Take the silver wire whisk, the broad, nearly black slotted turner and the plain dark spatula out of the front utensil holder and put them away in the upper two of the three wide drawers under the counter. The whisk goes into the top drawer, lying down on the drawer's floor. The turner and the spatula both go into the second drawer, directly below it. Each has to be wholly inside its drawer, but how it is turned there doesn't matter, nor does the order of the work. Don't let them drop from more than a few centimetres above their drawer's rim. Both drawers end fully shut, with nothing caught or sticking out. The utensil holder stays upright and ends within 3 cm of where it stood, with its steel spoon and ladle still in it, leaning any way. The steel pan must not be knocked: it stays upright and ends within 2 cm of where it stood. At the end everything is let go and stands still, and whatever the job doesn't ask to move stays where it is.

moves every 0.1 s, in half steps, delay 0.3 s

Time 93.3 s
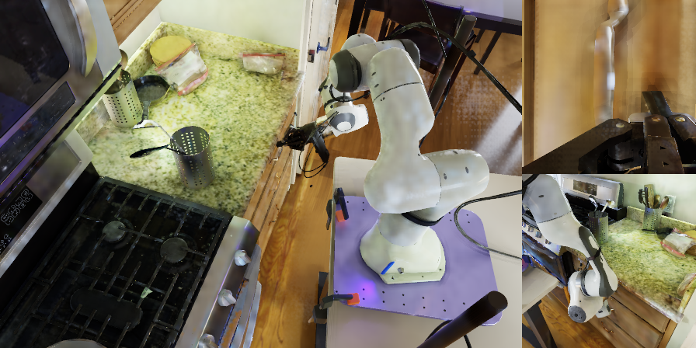C554 R512793500411546499454412515000e566657445

R535496501501506504500
R568484480496502496500
R594472458490498487500
R591462447486494480540
R574452447484494479540
R541458461487498485540
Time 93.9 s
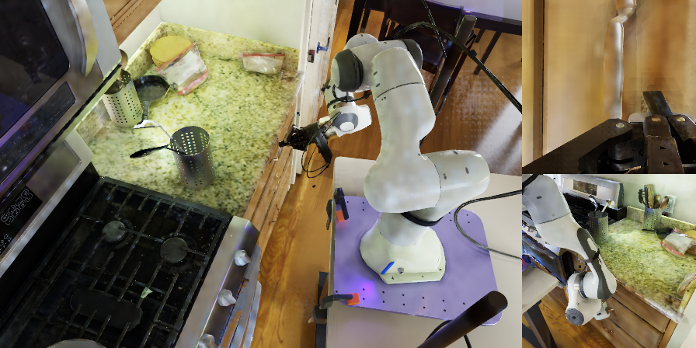C554 R519794498412548498453413515000e568655445

R518470473490500490532
R503484480493502493523
R500496483491502494514
R501500487493504493500
R503500491494504494500
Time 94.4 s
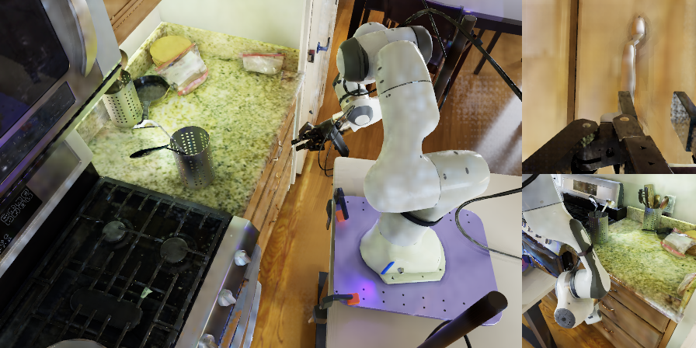C554 R528788493416553493446417516035e569647443

R503500497496502496500
hold
hold
hold
hold
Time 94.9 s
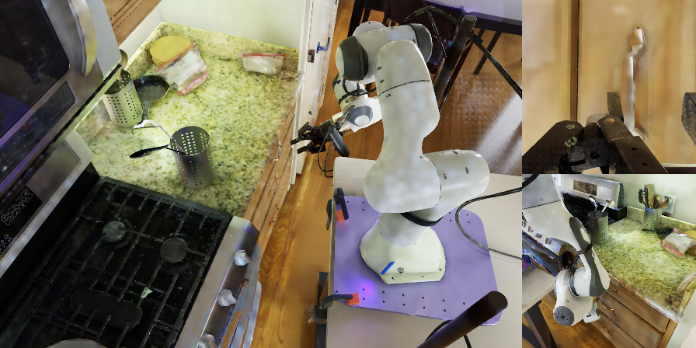C554 R528788491416554492446418519045e569646443

hold
hold
hold
hold
hold
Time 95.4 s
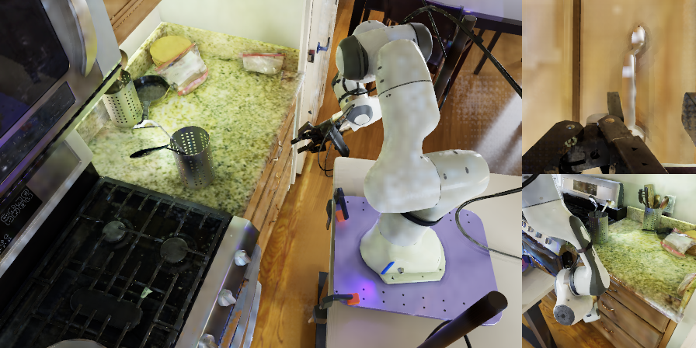C554 R528788492417555492445419519045e568646443

hold
hold
hold
hold
hold
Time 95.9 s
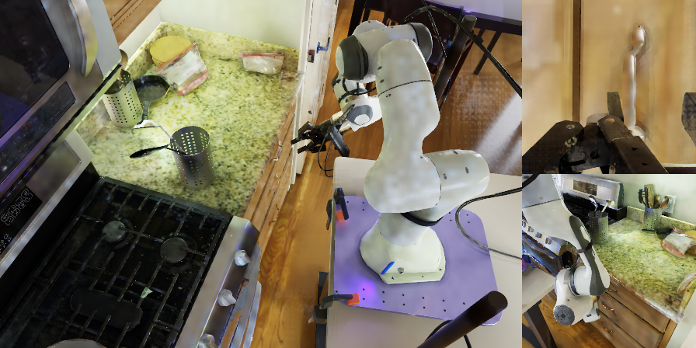C554 R528788491417555492445419519045e568646443

hold
hold
hold
hold
hold
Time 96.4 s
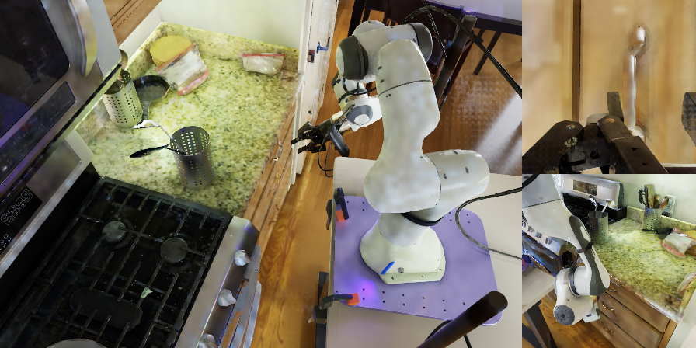C554 R528788491417555492445419519045e568646443

done
